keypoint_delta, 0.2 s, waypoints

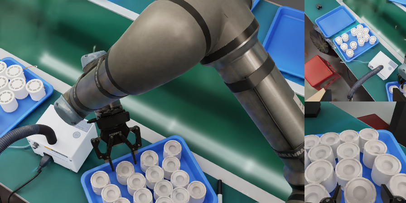R -81 986 468, 25 65 -72, -95 0 -33, 63. L -367 430 346, -18 88 44, 94 3 33, 87. Camera 1057, 0 82 57, 100 0 0

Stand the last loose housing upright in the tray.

R482427540523500508476500492 L500500500504500502496500498
